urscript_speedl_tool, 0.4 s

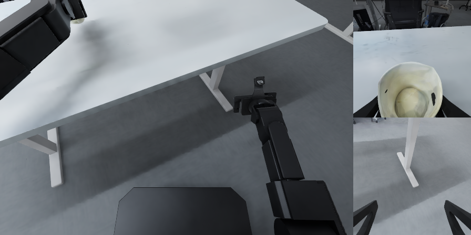R 290 514 386, 8 53 84, 99 -16 1, 99. L -365 274 589, -28 38 88, 95 0 30, 61. Base. Camera 353, 0 87 49, 100 0 0

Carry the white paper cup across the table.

speedl(in_tool([0.000, 0.000, 0.000, 0.00, 0.00, 0.00]), a=5) # right
rq_move(2) # right
speedl(in_tool([-0.026, 0.103, -0.024, -0.08, -0.01, 0.04]), a=5) # left
rq_move(103) # left
set_base([0.000, 0.000, 0.000])
